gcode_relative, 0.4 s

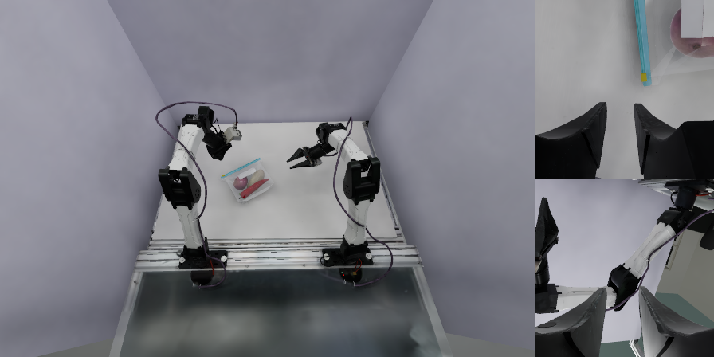R 349 -80 204, -21 83 -52, -89 -39 -26, 30. L 429 238 170, 17 -35 -92, -92 -39 -3, 26. Camera -152 13 951, 50 1 -87, -1 -100 -2

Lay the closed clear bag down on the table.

T1 G91 G1 X0.0 Y0.0 Z0.0 A0.0 B0.0 C0.0 S29.6
T2 G91 G1 X0.5 Y-0.7 Z0.4 A0.0 B0.1 C-0.1 S26.1
